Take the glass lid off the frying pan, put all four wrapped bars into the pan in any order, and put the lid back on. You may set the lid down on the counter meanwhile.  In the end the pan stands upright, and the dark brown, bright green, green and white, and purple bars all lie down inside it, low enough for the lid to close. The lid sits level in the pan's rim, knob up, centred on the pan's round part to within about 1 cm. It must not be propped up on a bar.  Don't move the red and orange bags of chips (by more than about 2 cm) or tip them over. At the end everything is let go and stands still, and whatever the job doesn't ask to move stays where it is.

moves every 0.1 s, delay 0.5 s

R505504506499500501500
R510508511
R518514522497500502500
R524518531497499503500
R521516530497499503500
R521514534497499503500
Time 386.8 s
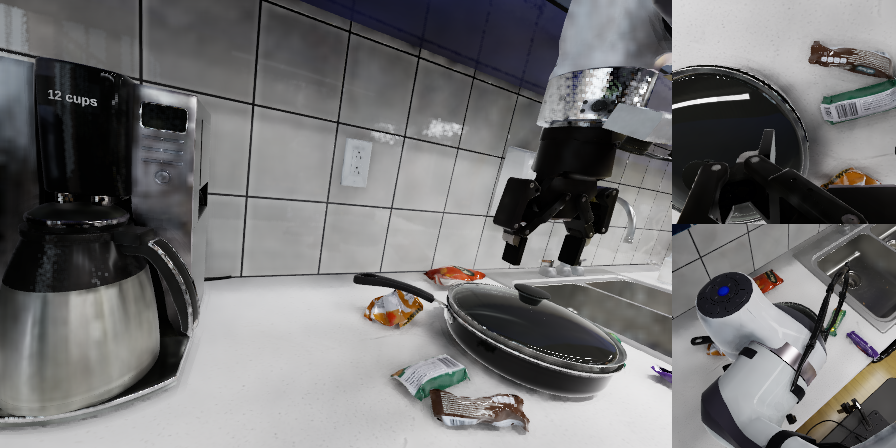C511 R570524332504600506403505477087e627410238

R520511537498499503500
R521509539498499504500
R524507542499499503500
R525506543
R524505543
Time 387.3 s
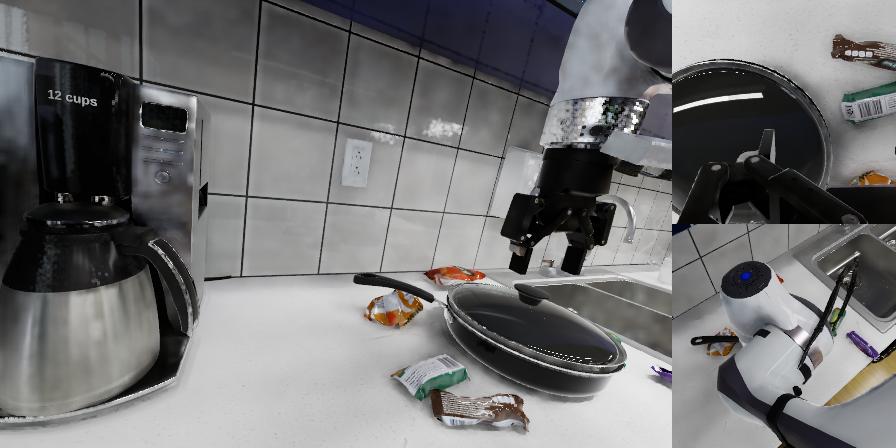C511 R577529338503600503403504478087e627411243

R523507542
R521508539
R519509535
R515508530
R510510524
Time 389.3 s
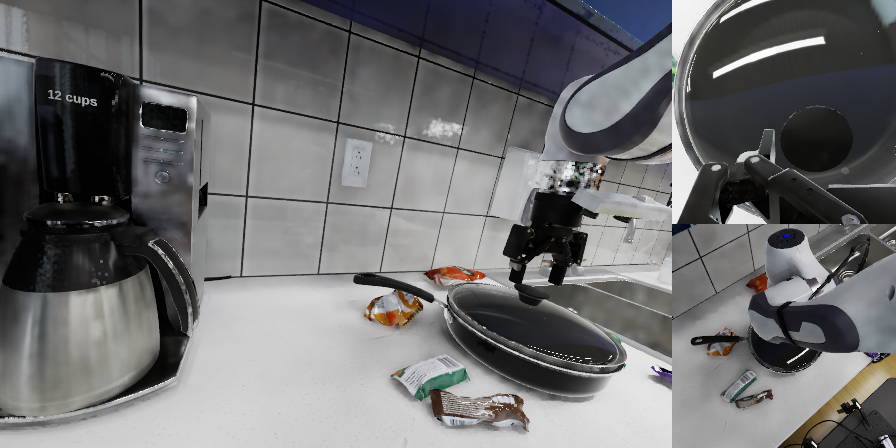C511 R598542365501600500403501477087e625416266

R499501502
hold
hold
hold
hold
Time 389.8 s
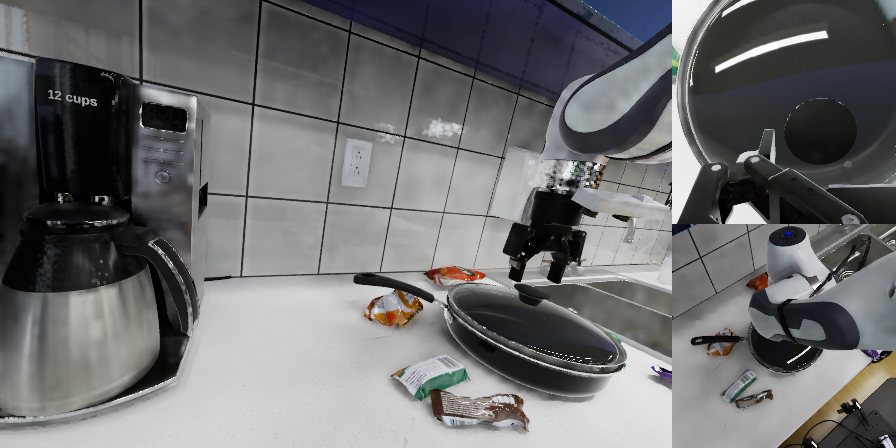C511 R598542366501600501403501477087e625416267

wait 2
R501505500
R504510502
R504510502
R504512501
R504512501
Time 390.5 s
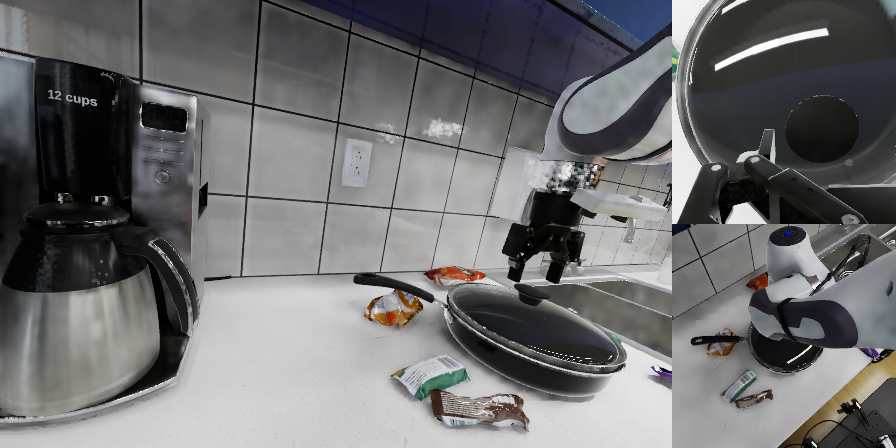C511 R598542367500600501403500477087e625416268

R503512500
R503509500
R503509499
R503509499
R503510499
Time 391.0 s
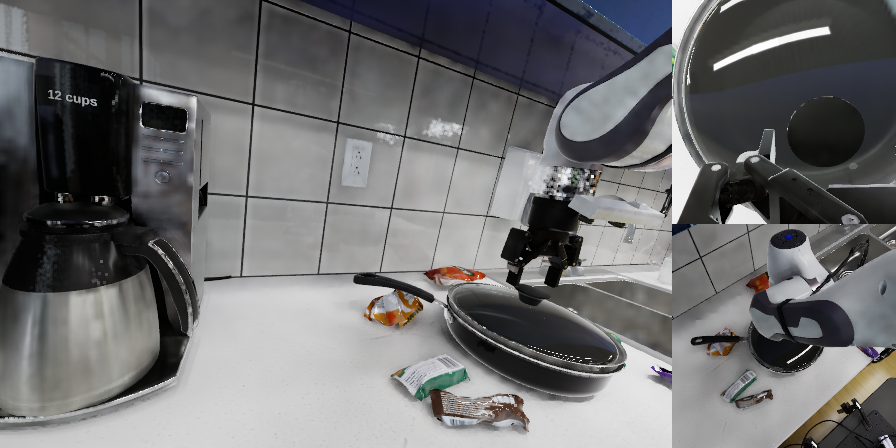C511 R598545367500600501403500476087e624417269

R503510499
R503507498
R503504498
R503502498
R503501498
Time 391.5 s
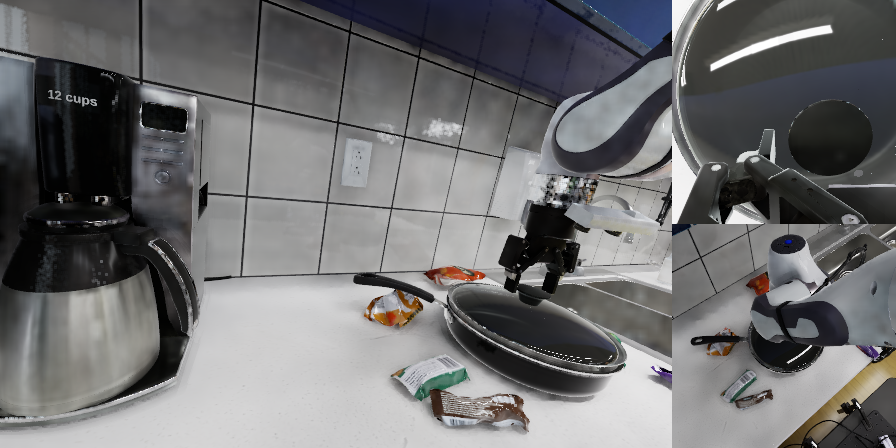C511 R599548368500600501403500477087e624418271

R503501498
R503501498
R502501497
R501501497
R501500497
